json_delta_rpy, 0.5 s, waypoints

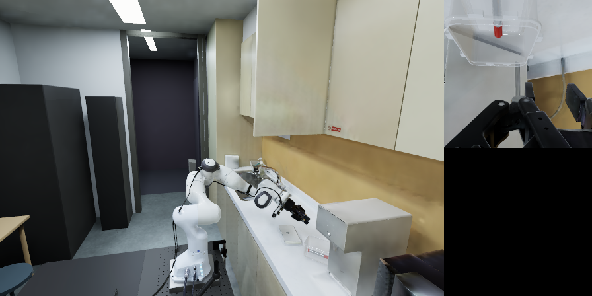R 644 -33 163, 62 -57 -54, 69 73 2, 39. Camera -98 -1107 863, 20 96 -21, 98 -21 0

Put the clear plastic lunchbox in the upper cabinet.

{"arm": {"position": {"x": 12.2, "y": -12.8, "z": -21.5}, "rotation": {"roll": -4.5, "pitch": -2.7, "yaw": -4.3}}}
